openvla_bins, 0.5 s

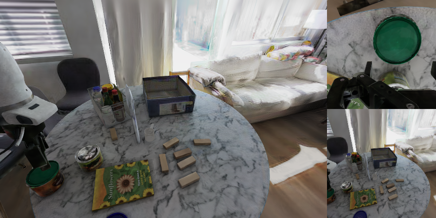R -367 155 445, -5 84 54, -60 -46 65, 88. Camera 504, 1 -82 -57

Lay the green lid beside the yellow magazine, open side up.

127 142 136 128 128 128 255
